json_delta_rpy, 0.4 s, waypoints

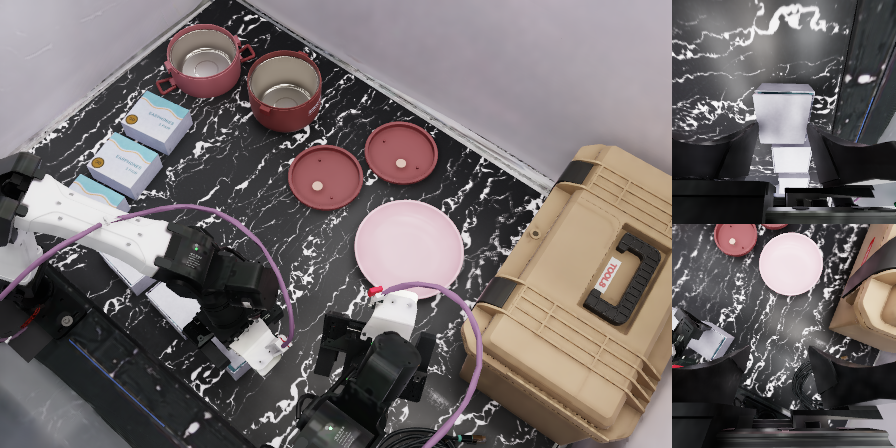R 248 -243 185, 70 35 -63, 44 -90 -1, 92. L 162 -33 68, -3 -34 -94, -99 11 -1, 77. Camera -17 -356 1131, 37 27 -89, 63 -77 3

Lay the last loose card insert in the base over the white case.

{"right": {"position": {"x": 0.0, "y": 0.0, "z": -0.1}}, "left": {"position": {"x": -1.4, "y": 2.2, "z": -4.3}, "rotation": {"roll": 0.8, "pitch": 0.2, "yaw": 0.0}, "grip": 0.78}}
